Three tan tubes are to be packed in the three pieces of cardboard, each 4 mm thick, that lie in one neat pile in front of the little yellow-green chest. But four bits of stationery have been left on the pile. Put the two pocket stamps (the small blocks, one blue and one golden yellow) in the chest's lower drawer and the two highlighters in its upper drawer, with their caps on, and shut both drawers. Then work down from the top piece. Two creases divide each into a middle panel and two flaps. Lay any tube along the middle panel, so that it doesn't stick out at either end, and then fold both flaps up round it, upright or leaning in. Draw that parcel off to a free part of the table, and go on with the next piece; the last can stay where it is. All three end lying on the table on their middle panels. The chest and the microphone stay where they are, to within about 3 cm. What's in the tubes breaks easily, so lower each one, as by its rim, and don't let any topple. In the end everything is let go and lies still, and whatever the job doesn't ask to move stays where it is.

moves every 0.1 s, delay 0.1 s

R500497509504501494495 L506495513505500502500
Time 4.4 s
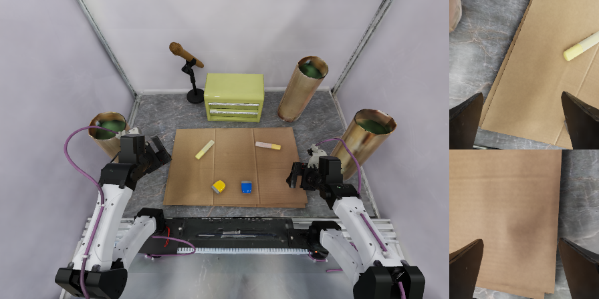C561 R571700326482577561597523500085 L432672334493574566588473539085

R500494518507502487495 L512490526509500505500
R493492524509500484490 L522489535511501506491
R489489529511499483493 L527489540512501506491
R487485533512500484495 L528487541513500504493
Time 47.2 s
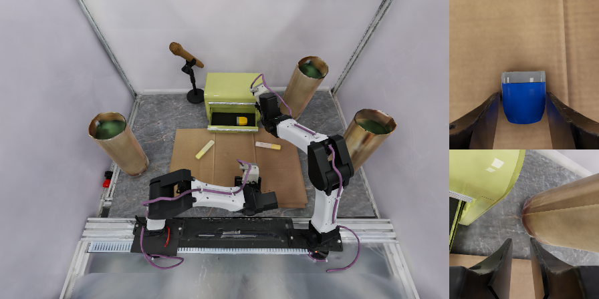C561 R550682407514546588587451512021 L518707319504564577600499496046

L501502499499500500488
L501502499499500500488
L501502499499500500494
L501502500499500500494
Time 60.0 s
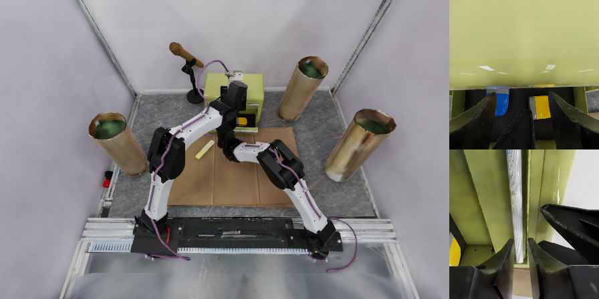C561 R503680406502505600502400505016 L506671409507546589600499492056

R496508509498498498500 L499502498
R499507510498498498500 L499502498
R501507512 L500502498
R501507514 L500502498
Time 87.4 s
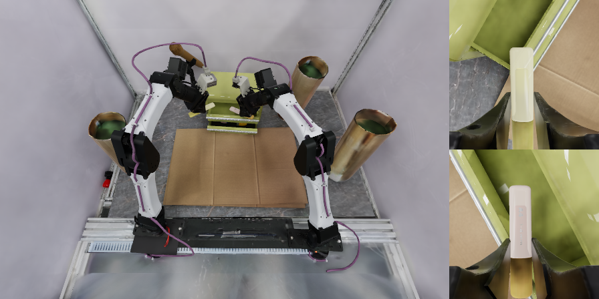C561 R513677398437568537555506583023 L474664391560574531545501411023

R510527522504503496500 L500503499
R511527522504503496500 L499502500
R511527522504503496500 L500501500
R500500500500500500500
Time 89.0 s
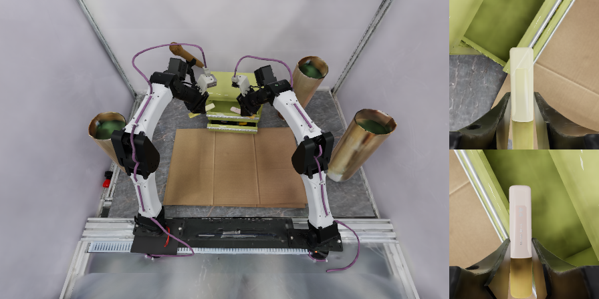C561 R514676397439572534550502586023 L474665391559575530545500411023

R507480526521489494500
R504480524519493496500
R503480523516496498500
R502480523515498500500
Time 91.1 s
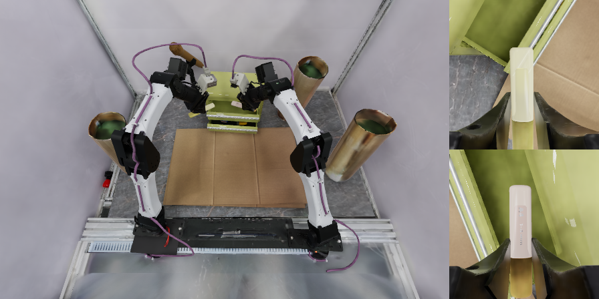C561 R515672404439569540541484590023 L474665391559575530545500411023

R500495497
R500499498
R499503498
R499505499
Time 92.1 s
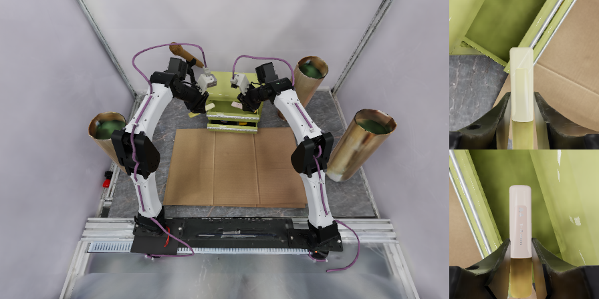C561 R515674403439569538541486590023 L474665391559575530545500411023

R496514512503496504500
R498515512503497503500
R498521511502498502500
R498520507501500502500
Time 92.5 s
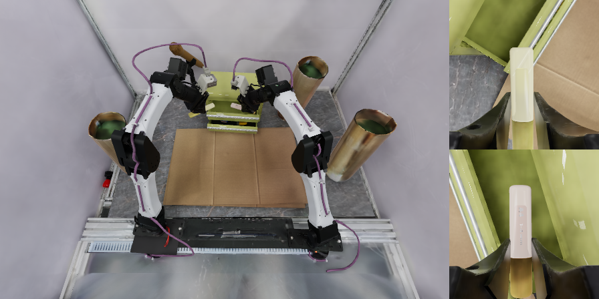C561 R515677404437568538540486591023 L474665391559575530545500411023

R498518504500501502500
R498515501498503502500
R498509498497505501500
R498505498497505501500
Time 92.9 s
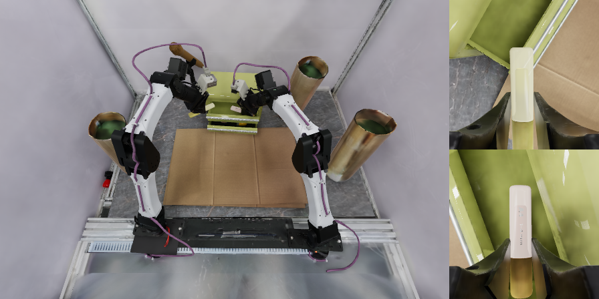C561 R514682405437567539542488590023 L474665391559575530545500411023

R499507497495507500500
R501510497494509500500
R500511496494509500500
R500513495493508500500
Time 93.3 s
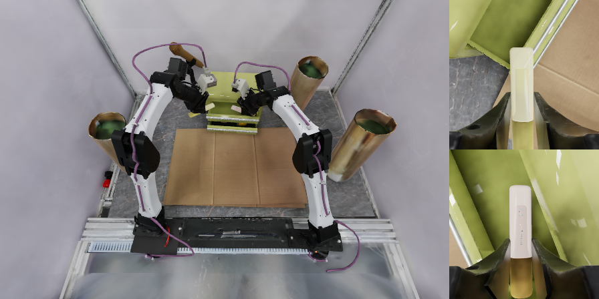C561 R515683405439567541548491587023 L474665391559575530545500411023

R499513495493508499500
R498511495495506499500
R497511495496504498500
R496510495497502498500
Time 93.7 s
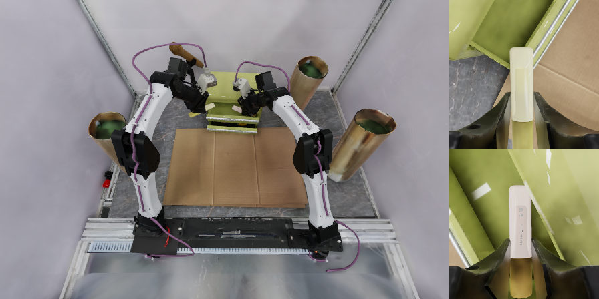C561 R516684405441568543554494584023 L474665391559575530545500411023

R495509495497500498500
R495509494497500498500
R495509494497499498500
R495509494497499498500
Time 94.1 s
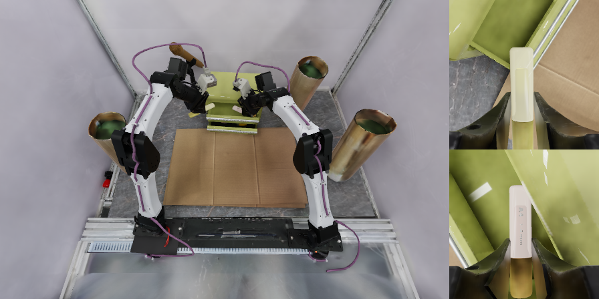C561 R516684405442569544555494583023 L474665391559575530545500411023

R495508494497499499500
R496508495497499499500
R498507496
R500507497
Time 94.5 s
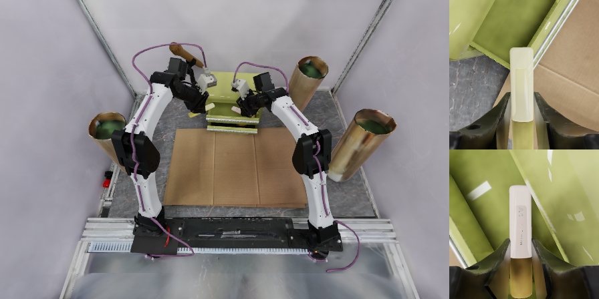C561 R515684404442569543554494584023 L474665391559575530545500411023

R500506498
R501506499
R501505500
R501505501
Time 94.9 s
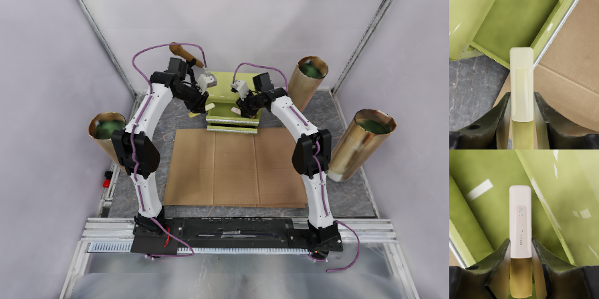C561 R515685404442570542554494584023 L474665391559575530545500411023

R501505501
R501504501
R500504501
R500503501
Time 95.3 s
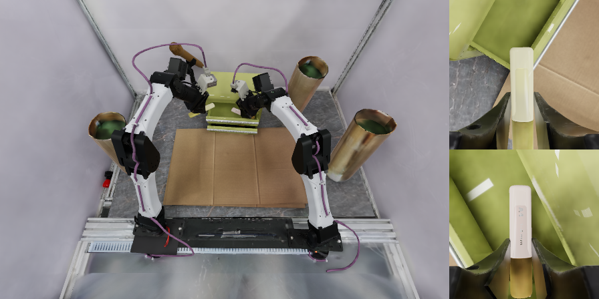C561 R515686404443571541554495584023 L474665391559575530545500411023

hold
hold
R500498501
R500497501
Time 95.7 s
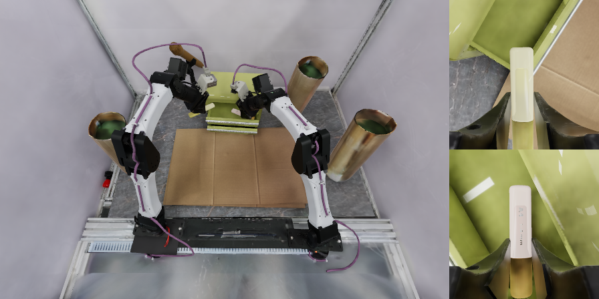C561 R515686404443571541554495584023 L474665391559575530545500411023

R500497501
R500497501
R500498501
R500498501
R500498501
R501497503
R501497504500500501500
R501496507500500502514
R502495510501500502512
R502495509501501502510
R502497505
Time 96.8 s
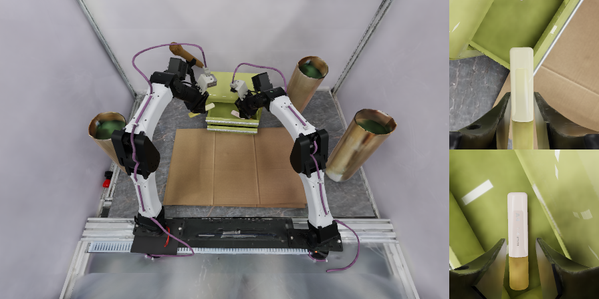C561 R513685405441570541553496584035 L474665391559575530545500411023

R503495500500500501500
R504491497499499501500
R504482495500497502500
R504473493501496503500
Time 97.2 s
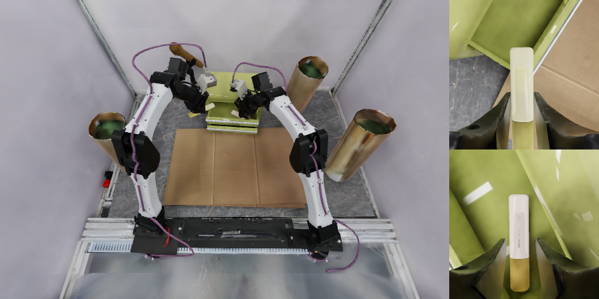C561 R513685404440570539553498585035 L474665391559575530545500411023

R504463494503496503500
R505454493504496504500
R503443497509497505500
R501436502513498506500
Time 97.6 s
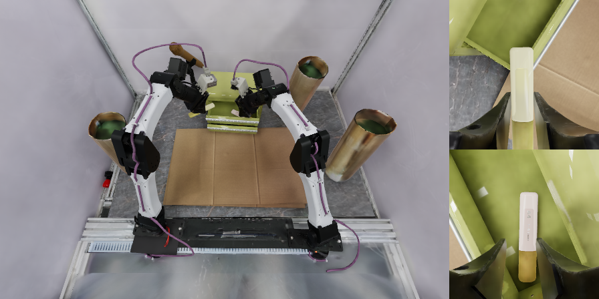C561 R513679402437569536550501587035 L474665391559575530545500411023

R500430506516499507500
R501429509518499507500
R501437501515504510519
R502451492509508513519
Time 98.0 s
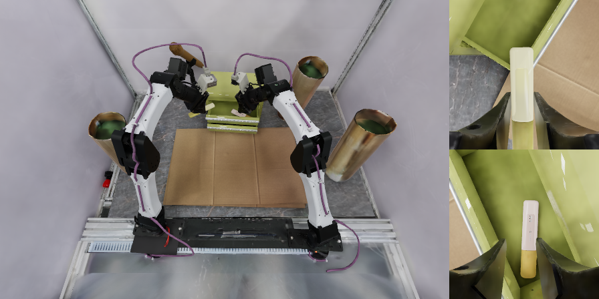C561 R511672402433564538549499587040 L474665391559575530545500411023

R502460488507512517533 L509499503501502498500
R499460493508514520521 L518499506502504497500
R497462496509515523526 L531499512503507496500
R496462497508516524513 L540500514504509495500
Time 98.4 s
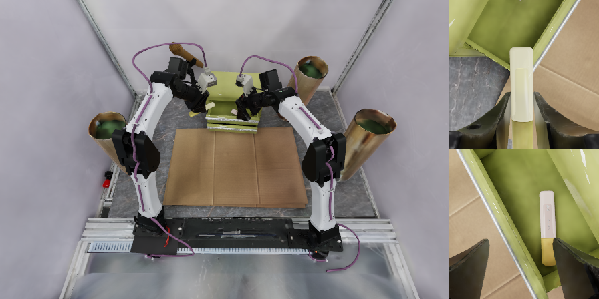C561 R512672393431559542558510581076 L476664393560574531545501411023

R497461502509513520508 L537501510503509495500
R497460502509512518500 L534501506502508495500
R497462501509511517500 L529498507502507495500
R499469496506511515500 L528495509502507494500
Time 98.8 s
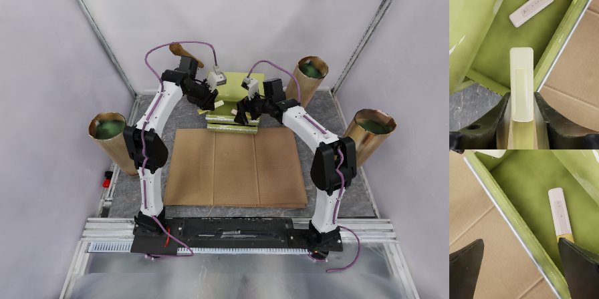C561 R512671390428550548565522573084 L485665398563572530539504408023

R500469497506510513500 L527498506501507495500
R500467503508508510500 L521501499499506496500
R501469503508507509500 L517503496498505497500
R501472503508507507500 L515501496499505497500
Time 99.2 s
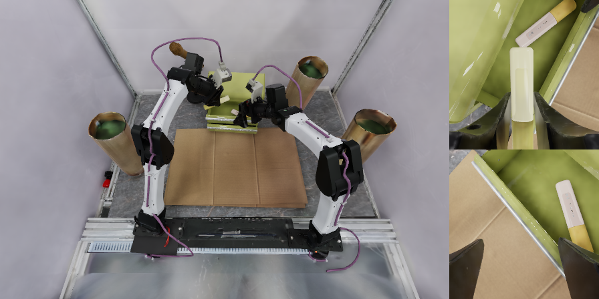C561 R512671388427546551567530568084 L491665401566569529536505407023

R501475500507507506500 L515499498500505497500
R501475500507506506500 L515500499500505497500
R501475500508506505500 L515501499499505497500
R501477500507506505500 L515501498499505497500
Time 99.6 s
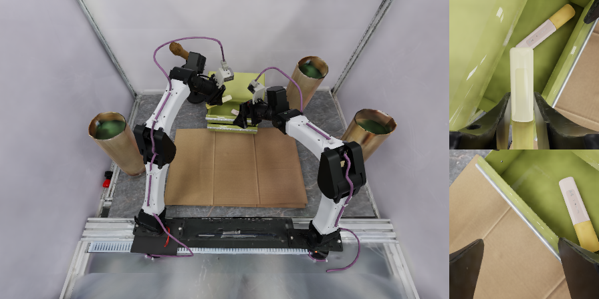C561 R512671386427545552568535565084 L493664403568567530534507406023

R501477501508506504500 L512502496499504498500
R501477503508505503500 L510503494498504498500
R502475506509505502500 L508502493498504499500
R502474507510504502500 L507502494498503499500
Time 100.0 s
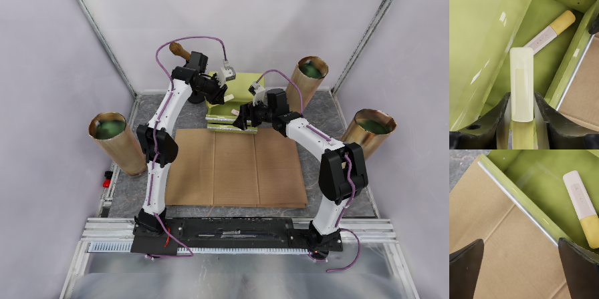C561 R511672384427545552568538563084 L495664403568567529533507406023

R503474507510504502500 L506502494498503499500
R503474507511504501500 L506503493498503499500
R502476506510503501500 L505502494498503499500
R501482505507502501500 L504503495498502499500
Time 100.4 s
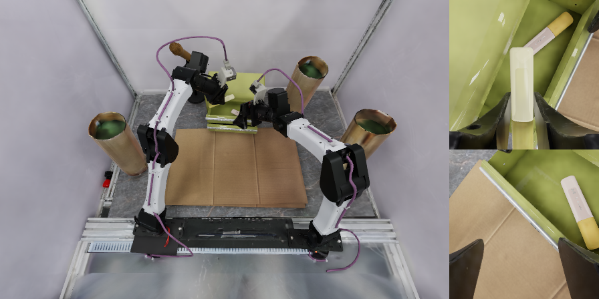C561 R512667385428541556569535563084 L496664403569566528532507406023

R500492504504501500500 L502502497
R500503502 L500502499
R500506501 L500502500
R500506500
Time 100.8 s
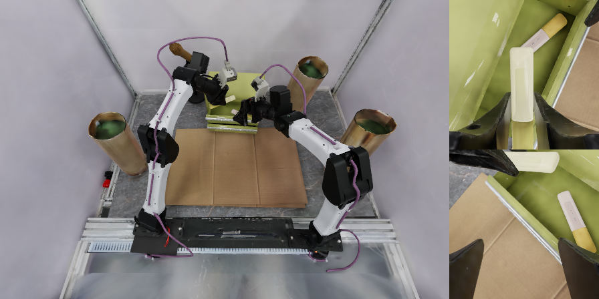C561 R512664386428537559569533564084 L496664402570566526531505405023

R500506499
R500506499
R500506500
R500506500
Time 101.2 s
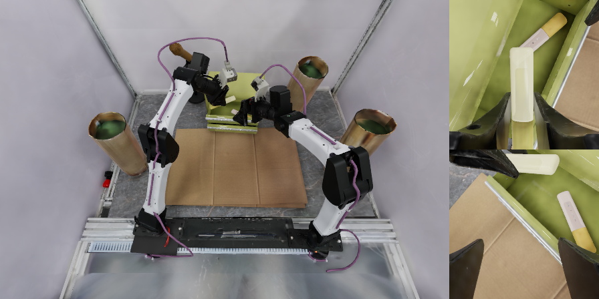C561 R512664386428538558569532564084 L496665402570566526531505405023

R500506500
R500506500
R500506500
R500505500 L500504502
R500504500 L500510503500500501500
R500503499 L501519505500500502500
L501529507
L502534509500500503500
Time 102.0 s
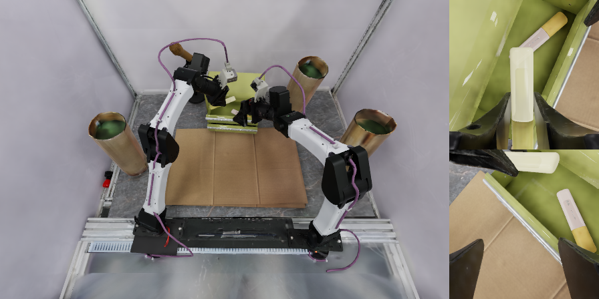C561 R512665386428538558569533564084 L497668402570567525531503405023

L502532511501500503500
L502524513503499502500
L501523512504499501500
L500521509503499502500
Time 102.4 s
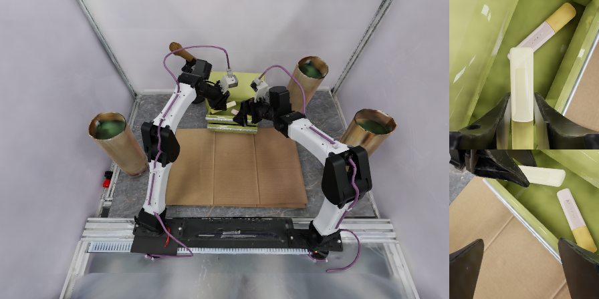C561 R512665386428539558569533564084 L497676403569568524530502405023

L500518509503499501500
L500510510504499501500
L499512509504499501500
L498514507503499501500
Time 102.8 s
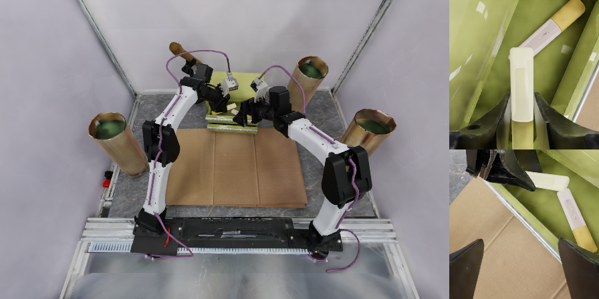C561 R512666386428539558569533564084 L498680405569568524530503405023

L498516506
L498513507
L498509508503499501500
L498507507
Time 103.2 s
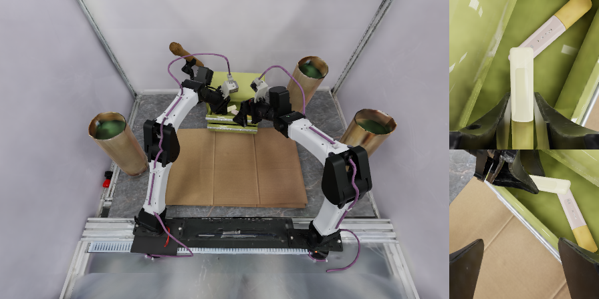C561 R512666386428539558569533564084 L498683405569568524530503405023

L497508505
L497509504
L497509504
L496509503
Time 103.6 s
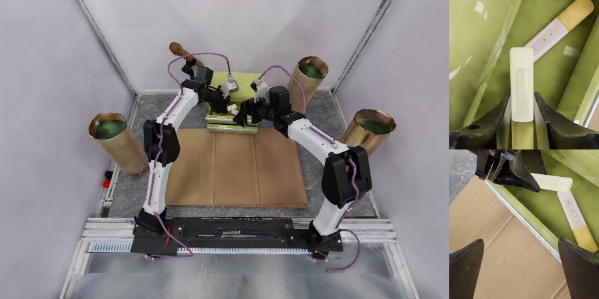C561 R512666386428539558569533564084 L498683406570567525530504405023

L496509503
L497508503
L497504503
L497501503
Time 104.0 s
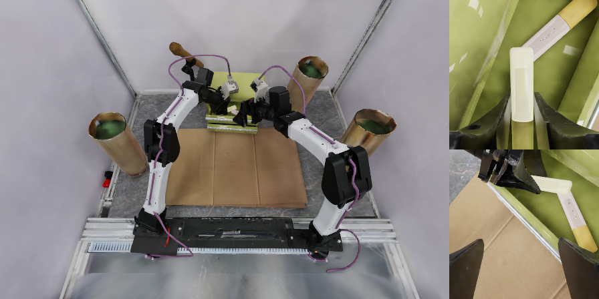C561 R512666386428539558569533564084 L498685406569568525530504405023

L498501502
hold
hold
hold
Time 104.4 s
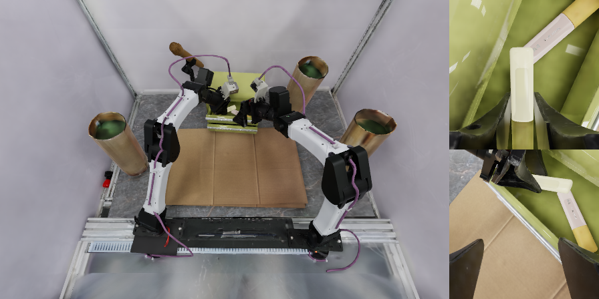C561 R512666386428539558569533564084 L498685406568568526531505405023

hold
R500493502502504505500 L500499499500500500514
R500488505503507509500 L500499500500500500514
R501485501502512515500 L500499500500500500512
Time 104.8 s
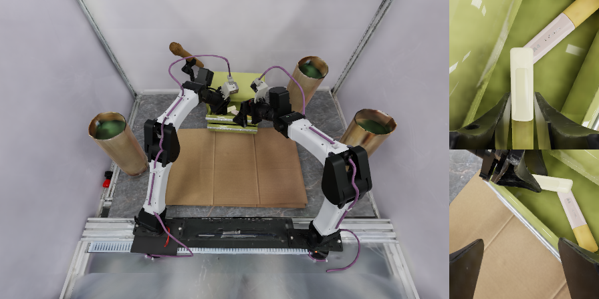C561 R512668385429539558570535562084 L498685407568568527531506405035

R500476500502515520500 L499500498
R500470497501517524500 L498498493497500501500
R499465499502518527500 L496495489495500502500
R500467500501519528500 L496486486495500502500
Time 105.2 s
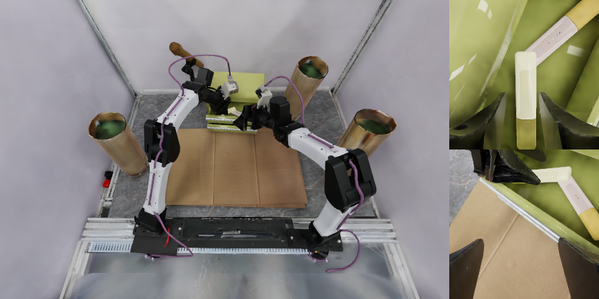C561 R513669382432532566572549550084 L498685407568568527531506405036

R501471501501520528500 L496476485495500502500
R502473502500520528500 L497465485
R503473503500520528500 L498458485498500499500
R503473504501518526500 L502454492503501496500
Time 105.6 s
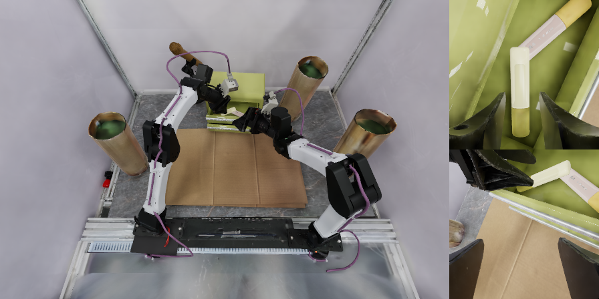C561 R513670380439524576567566533084 L497678404568569525531504405036

R504474505502517524500 L506451498507501494500
R504474505503516523500 L509443504512501491500
R504475505504512518500 L509449504511501491500
R505478505503513519500 L505460492505496488500
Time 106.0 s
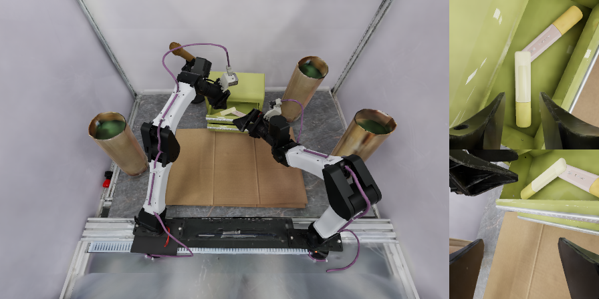C561 R513670379447518583559578521084 L497671405569567528531508405036

R506481505502515522500 L503465481500491483500
R506487504500518524500 L501466473497487479500
R506492503499519526500 L503459477498485475500
R506494506498520527500 L506458485500484473500
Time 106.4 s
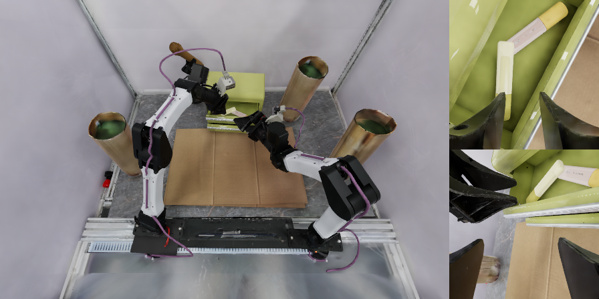C561 R513670378456512589547587512084 L495672396571563530541497409036

R508499507497520527500 L507464487499483473500
R509504508496520527500 L505471488497483473500
R510506507496520526500 L503472489497482473500
R507507507496519526500 L502472491498482473505
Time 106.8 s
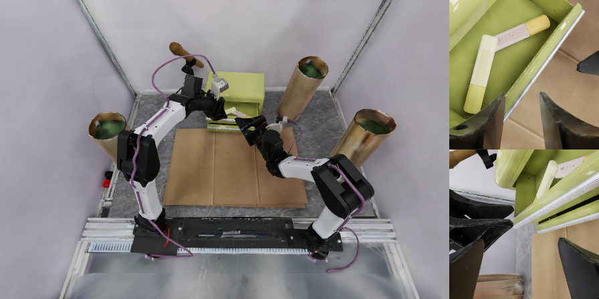C561 R514673378469510594528596499084 L496672389576553539555481418036

R504508507495518526500 L501472492498482473505
R500506516496515523500 L501472494499481473505
R497505524497512519500 L499474496499480473500
R497497530500509513500 L499478498499479474500
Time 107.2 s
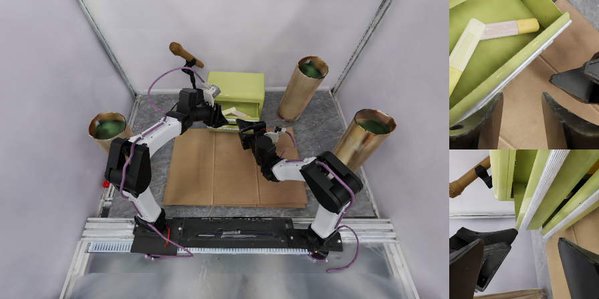C561 R513679380480513597508599489084 L495674382577540549563461433042

R495488530503506510500 L499479499499479474500
R498485522504505507500 L500480501499479474500
R501489515503504504500 L499481502499479473500
R503493511502503503500 L501482502500480473500
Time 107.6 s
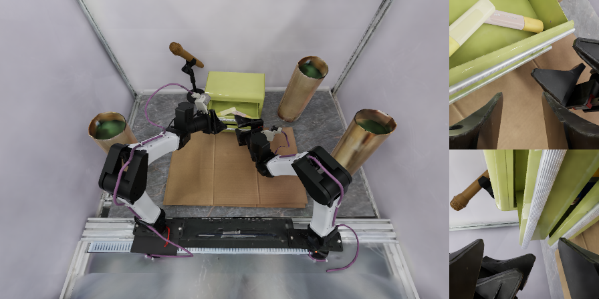C561 R511678384482511598503599490084 L493679379573533560566446449042

R503493510502503502500 L501483502500480473500
R503493510502503502500 L501485504500480473500
R502493509502503502500 L500489506500479473500
R502494508502502502500 L500497508499479473500
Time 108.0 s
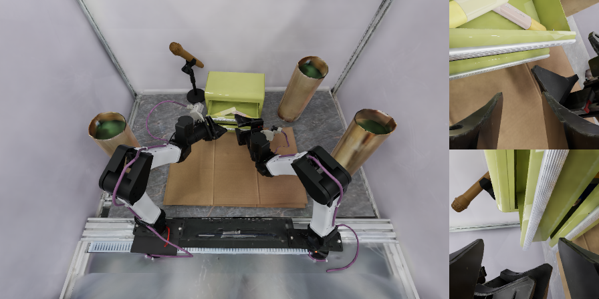C561 R511677385482510598502599490084 L493682377567523570562430464042

R502496505 L499506508497479474500
R502498503 L498508508496479474500
R502497503 L497503509496479474500
R502497502 L497497510497478473500
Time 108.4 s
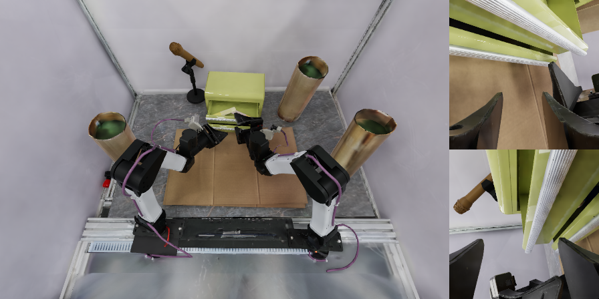C561 R510677386483510598501600490084 L493693377557521579554417483042

R502497502 L496494510497478473500
R502498501 L496493510497478474500
L495493509497478474500
L494492509496478475500
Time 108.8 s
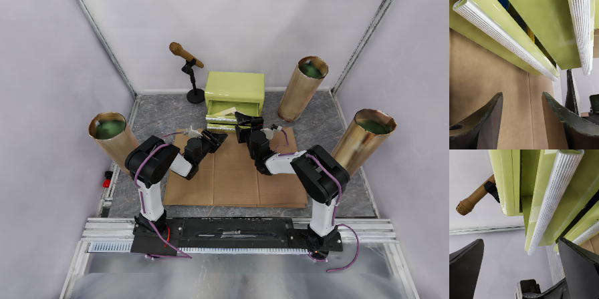C561 R511676387483509598501600491084 L494697378545518587539408499042

L493492508496478475500
L496494509495479475500
L499496509494480476500
L503495513496485480500
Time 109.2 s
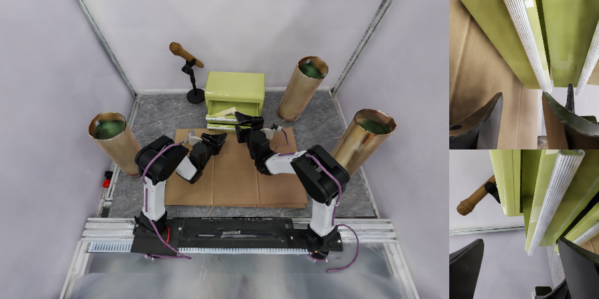C561 R511676387483509598501600491084 L494700378533519593521403512042

L505489518499488484500
L507485522502491487500
L507487519502493490500
L506491514502495493500
